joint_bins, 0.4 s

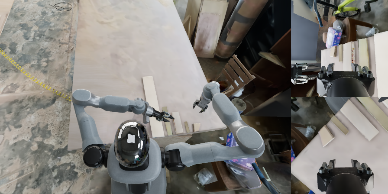R joints -71 -29 31 103 11 39 -67, 369 -446 909, 0 -1 -100, 61 80 0, 50. L joints 145 67 -104 -114 -3 -3 19, 289 -244 903, -10 -83 -55, -9 56 -82, 54. Camera -92 -43 1996, 46 -1 -89, 1 -100 1

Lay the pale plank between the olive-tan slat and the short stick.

128 128 128 128 128 128 128 128 121 120 124 122 121 126 133 137
